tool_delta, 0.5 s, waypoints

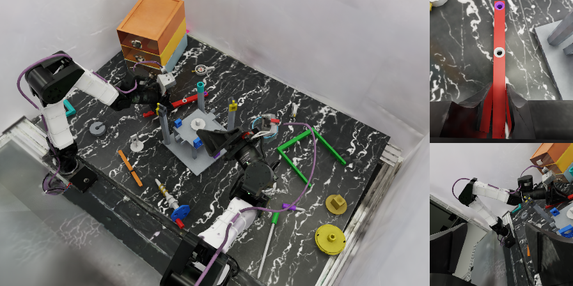R 0 769 510, -57 -18 80, 43 76 49, 90. L -156 1071 832, 76 53 38, 45 -1 -89, 18. Camera 1105, 1 85 53, 100 -1 0

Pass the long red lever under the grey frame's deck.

R500500500 L513499496500502501482
